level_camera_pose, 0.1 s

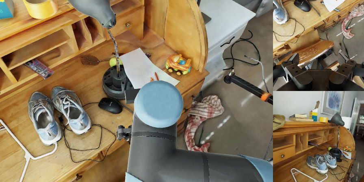R 21 586 247, -5 97 22, 99 2 14, 85. Camera 1015, 0 83 56, 100 0 0
R505647312495597522599502514085

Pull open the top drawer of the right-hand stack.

R516655324490594533597502524085
